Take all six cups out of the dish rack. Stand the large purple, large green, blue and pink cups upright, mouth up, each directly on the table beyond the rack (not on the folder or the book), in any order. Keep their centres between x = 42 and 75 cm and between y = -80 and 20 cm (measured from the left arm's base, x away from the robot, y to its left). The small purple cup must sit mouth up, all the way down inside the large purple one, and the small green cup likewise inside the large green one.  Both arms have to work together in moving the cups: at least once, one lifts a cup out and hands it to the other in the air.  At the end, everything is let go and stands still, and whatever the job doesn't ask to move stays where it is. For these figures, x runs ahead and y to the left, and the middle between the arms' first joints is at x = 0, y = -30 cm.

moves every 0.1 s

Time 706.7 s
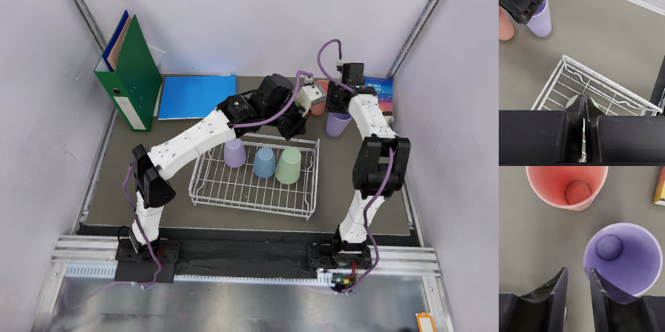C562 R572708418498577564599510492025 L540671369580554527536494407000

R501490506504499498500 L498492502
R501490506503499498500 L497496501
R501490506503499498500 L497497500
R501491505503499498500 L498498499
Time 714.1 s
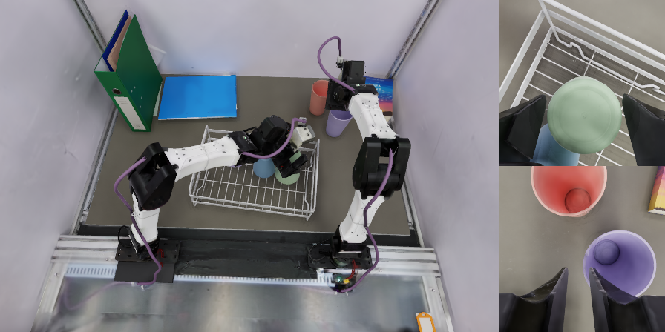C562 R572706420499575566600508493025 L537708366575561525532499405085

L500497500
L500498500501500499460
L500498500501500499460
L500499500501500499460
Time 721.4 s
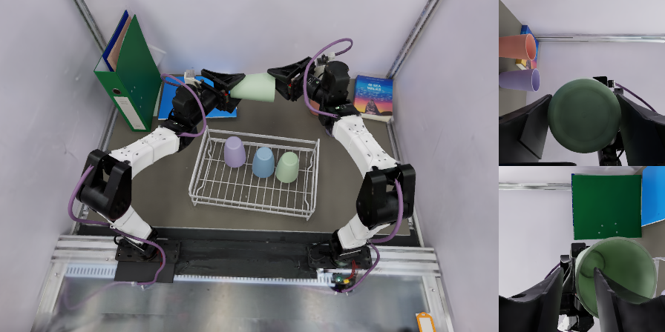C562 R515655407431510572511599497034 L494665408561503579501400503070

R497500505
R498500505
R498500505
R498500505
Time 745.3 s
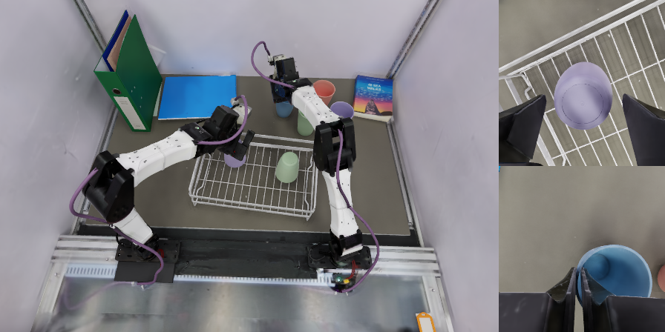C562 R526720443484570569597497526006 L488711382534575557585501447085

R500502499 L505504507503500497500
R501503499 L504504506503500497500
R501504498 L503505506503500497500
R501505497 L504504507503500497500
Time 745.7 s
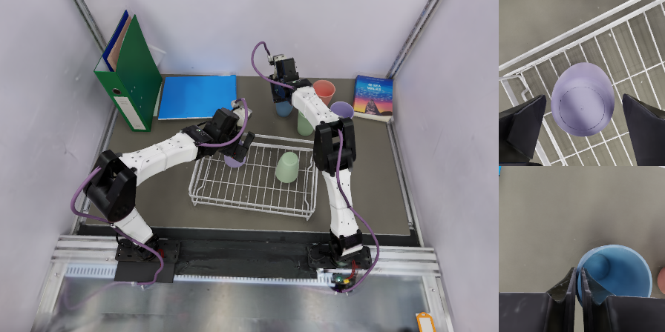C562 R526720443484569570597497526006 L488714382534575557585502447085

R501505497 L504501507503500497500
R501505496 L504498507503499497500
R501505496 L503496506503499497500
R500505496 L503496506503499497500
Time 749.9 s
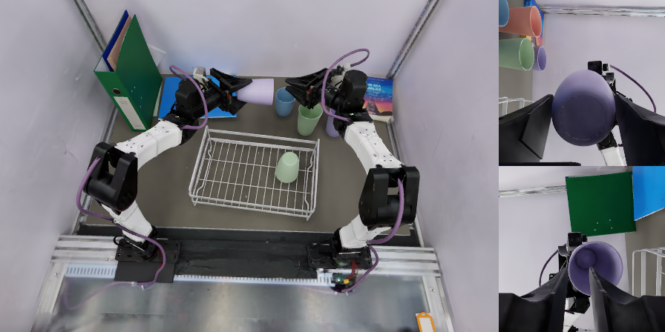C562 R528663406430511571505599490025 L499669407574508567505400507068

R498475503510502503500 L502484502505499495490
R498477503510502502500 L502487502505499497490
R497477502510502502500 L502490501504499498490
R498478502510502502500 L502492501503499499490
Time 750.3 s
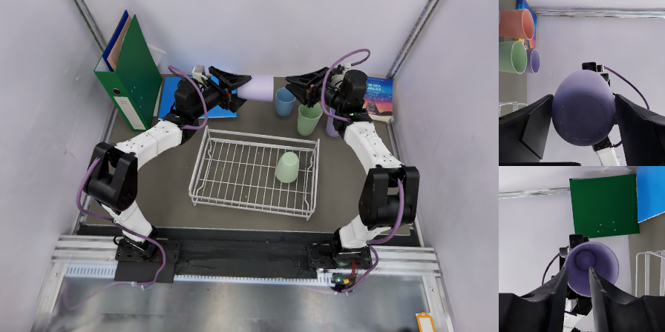C562 R528661406431509572504600492025 L499666408574505568502400505068

R498480501509501501500 L502495501
R500485501507501501500 L503496500
R500490500504500500500 L503497500
R500494500 L502498500
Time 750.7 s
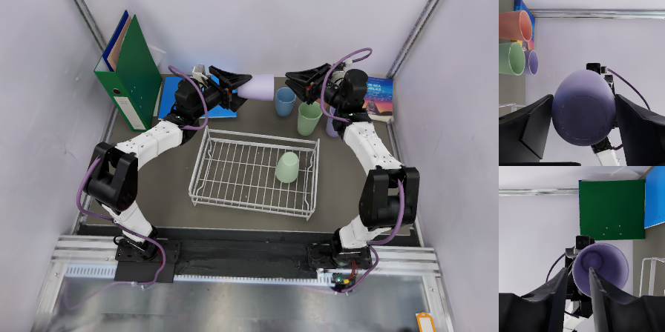C562 R527657407431504573503600498025 L499666407573504568501400504068

R500497500 L501498501
R500498500 L500498501
R500498500 L500498501
R500497500
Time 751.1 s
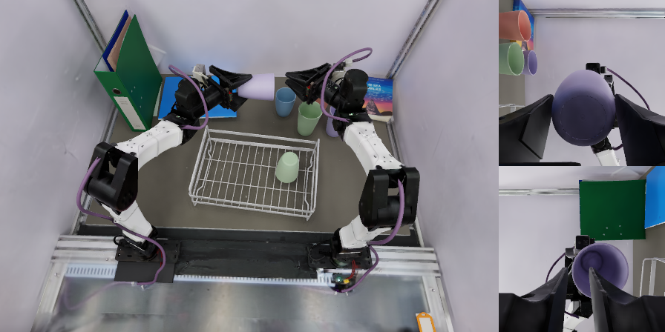C562 R527657407431503573503600498025 L499665408573503568501400504068

hold
hold
R500503500
R500504500
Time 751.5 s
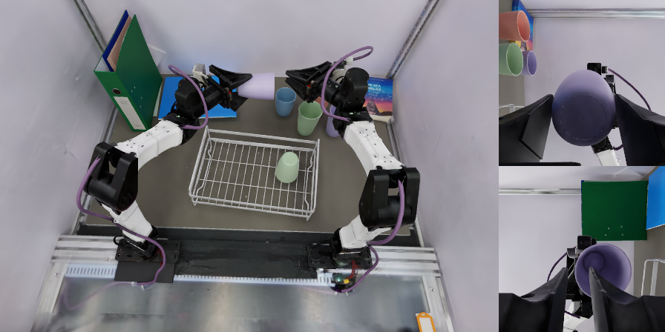C562 R528656407431503573503600499025 L499665408573503568501400503068

R500504500
R500503500
R500503500
hold
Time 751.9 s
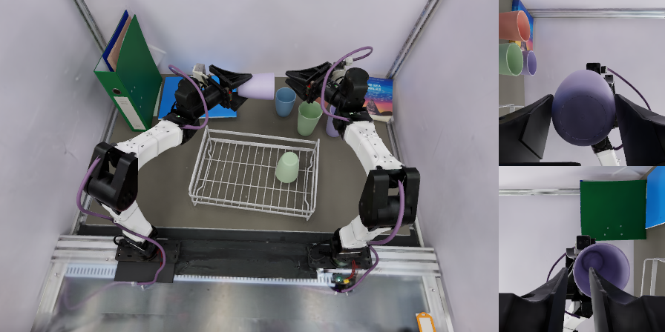C562 R527656407431503573503600498025 L499665408573503568501400503068

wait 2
R491501501500500500510
R484500502500500500510
R479500502500500500508
R480501504
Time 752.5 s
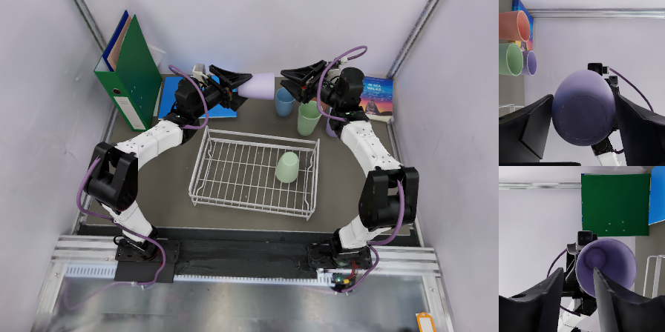C562 R523655405429503570503600499034 L499665408573503568501400503068

R485503507500503500500
R489506509499504500500
R490506510499504500500
R493506510499504500500
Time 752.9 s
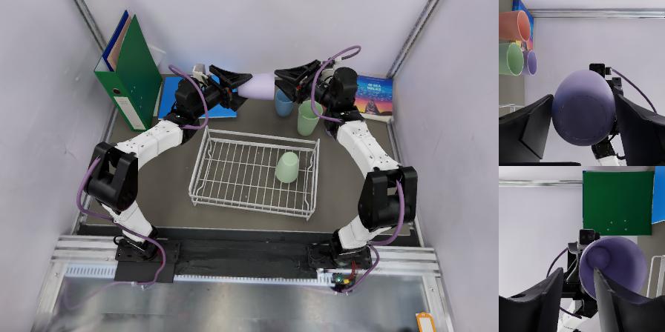C562 R519654405429502571503600500035 L499665408573503568501400503068

R493506510499503500500
R493507510499503500500
R491508510499503500500
R492508509498503500500
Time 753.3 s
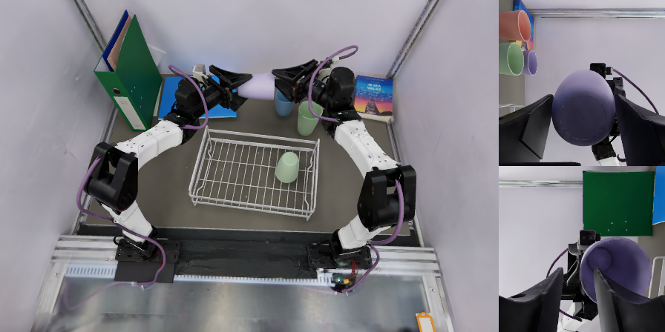C562 R517655405429502571503600500035 L499665408573503568501400504068

R495507509499503500500
R498506509499503500500
R499506509499503500500
R499506509
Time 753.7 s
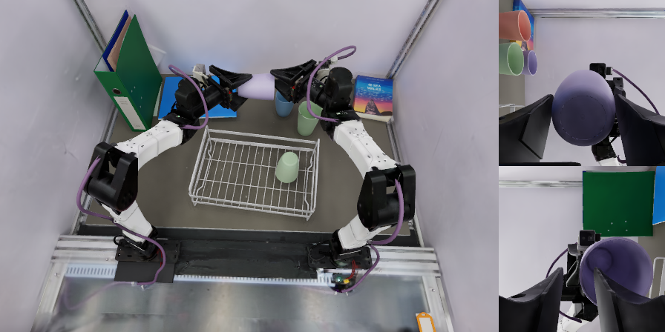C562 R516655405430502571503600499035 L499665408573503568501400504068

R498506509
R498506508
R499504505
hold
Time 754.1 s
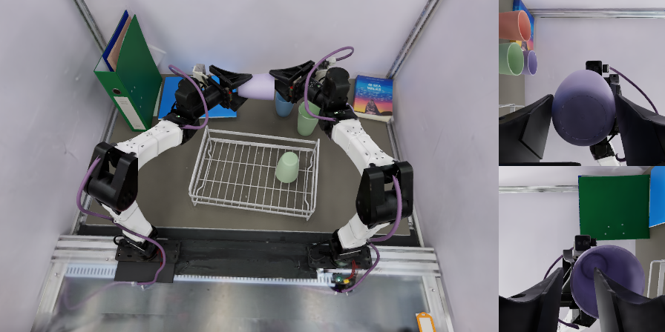C562 R516657408431504572503600497035 L499665408573503568501400504068

R500496500
R500496499
R500497499
R500498499
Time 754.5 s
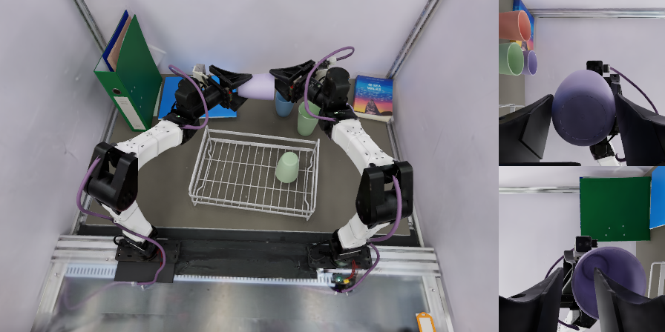C562 R516657408432503573503600498035 L499665408573503568501400504068

hold
hold
hold
R500499499500500500465
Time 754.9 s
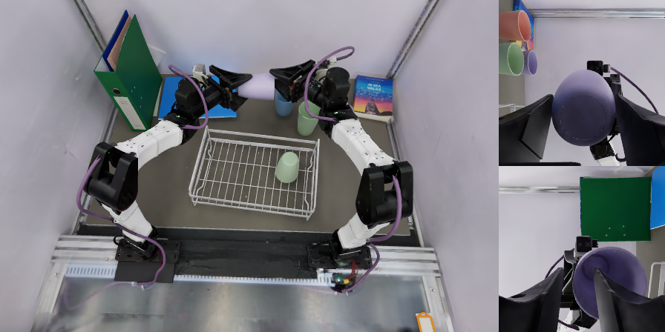C562 R516656408432503573503600499029 L499665408573503568501400504068

R500499499500500500465
R500499499500500500477
R500499499500499500494
R500499499500499500494
R500499499500500500494
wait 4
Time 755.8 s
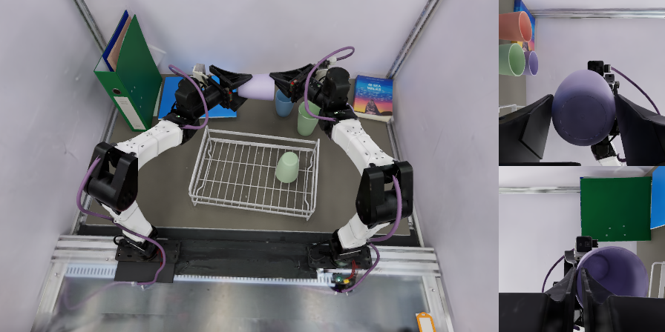C562 R516656408432503573503600498007 L499665408573504568502400503068

L500500500500500499519
L500499500500500499519
L500499500500500499518
R500499499500499500495
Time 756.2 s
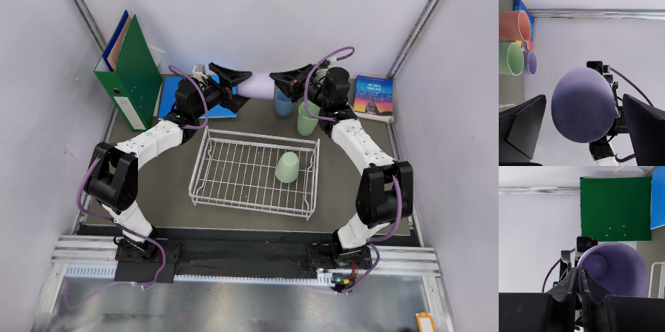C562 R516656408432503573503600498005 L499665408573504568501400504085

R500499499500499500495
R500499499500499500495
hold
R512500499 L491501499
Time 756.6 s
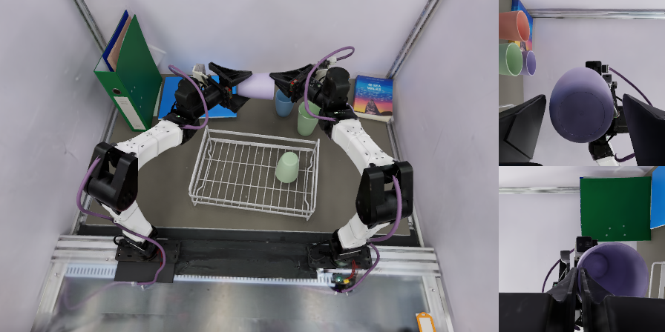C562 R516656408432503573503600498005 L499665408573503568501400504085

R525500499 L482502498
R539502500500500494495 L495506487503502508500
R549504500500501489495 L508509476506505514500
R547507498500501478495 L524512464511508524500
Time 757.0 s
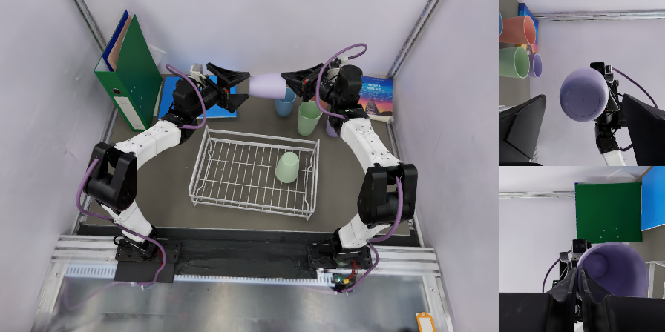C562 R527657409433508574508600497005 L499666407574505568506400501085

R541508495501499470495 L531516458514510531500
R538514494500498463495 L531523460516510537500
R539524493498499459495 L527526466518509540500
R540536494495499457495 L523526470519508541500
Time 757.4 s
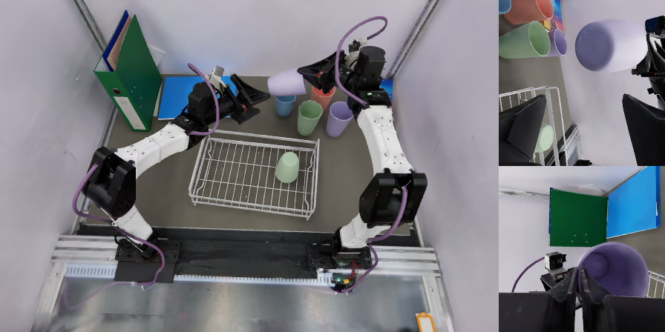C562 R537652408438523575538592503005 L511672395579518559534407483085

R543546498492501456495 L522528471520508541500
R547555502490503455495 L520532472520508542500
R550559503489504454495 L519536473519508543500
R551558502490504454495 L518541476518508544500
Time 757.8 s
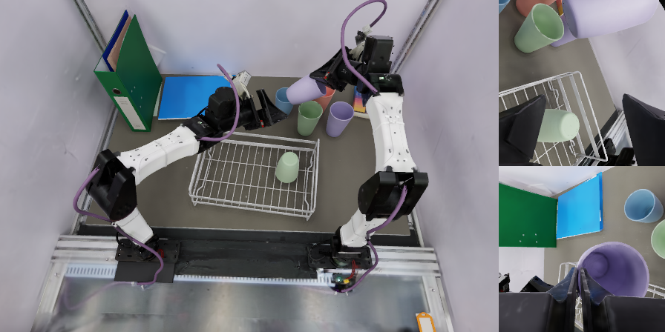C562 R547658409453546575570571500005 L521676384577531556558429459085

R552552502492504453495 L517547477518507545500
R553548502493504453495 L515551478517507545500
R553545502493504453495 L513551478517507546500
R552543503494504455495 L512545479517507544500
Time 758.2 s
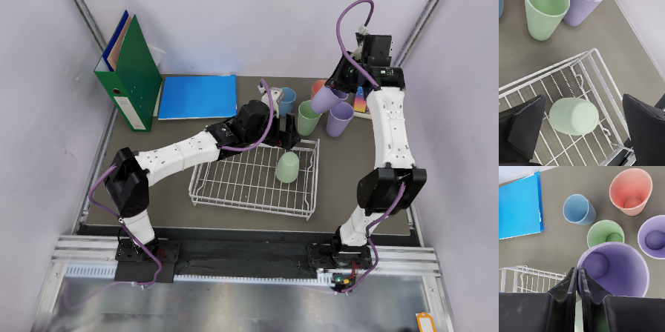C562 R559666409476561575591542495005 L530686376570545555571458444086

R547541503494503456495 L510540481518506542500
R542539504495503463495 L506537482514504535500
R540542503494503470495 L503533484511502528500
R531536503494503479495 L495524492507500520500
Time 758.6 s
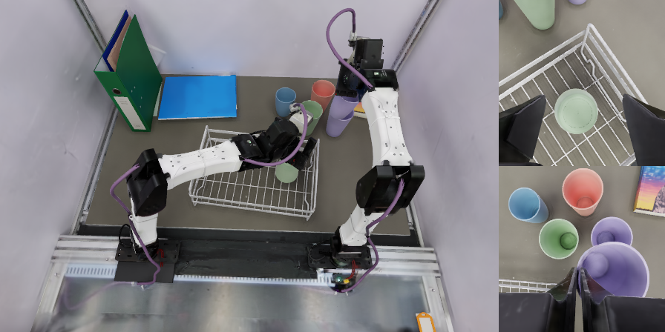C562 R570675408501569572599507493005 L538697368559556558574491433086

R522523503497502487495 L490514498504499513500
R515513504499502492495 L488506502503498509500
R512513504499502494495 L490502502502498506500
R511514502498502495495 L491502502501498506500
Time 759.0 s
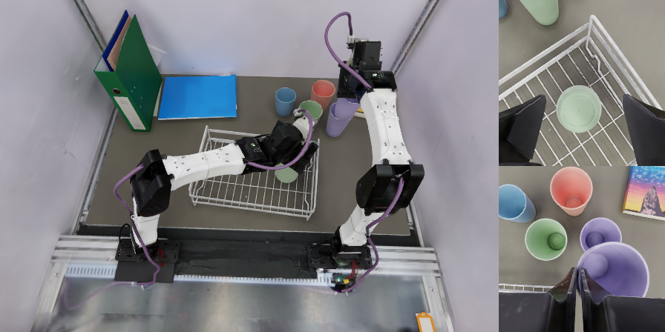C562 R573676409504569573600501493005 L537699368556558559574497433086

R510514501497502496495 L491502501501498505500
R508512500497502497495 L493502501500499504500
R506508501 L494504500500499503500
R503507501 L496503499
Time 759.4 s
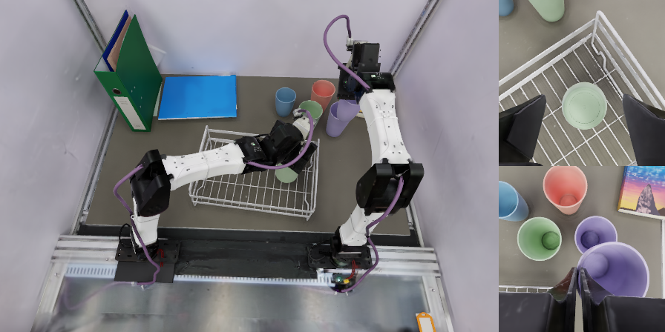C562 R574678409508569572600497492005 L535699368553559561575500434086

R501506501
R500504501
R500503501
hold
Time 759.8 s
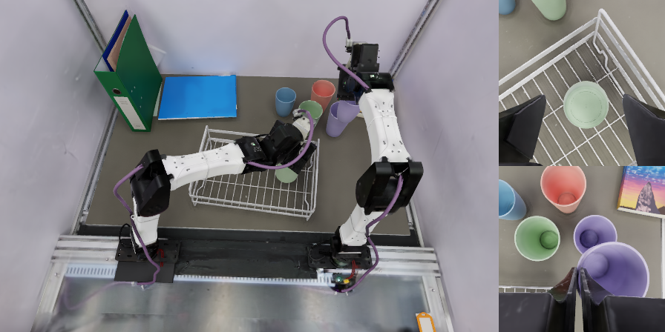C562 R574680409508570571600497492005 L535699368552560561575501434086

hold
hold
hold
R501501514 L501508499
R502502528501499500495 L502516499
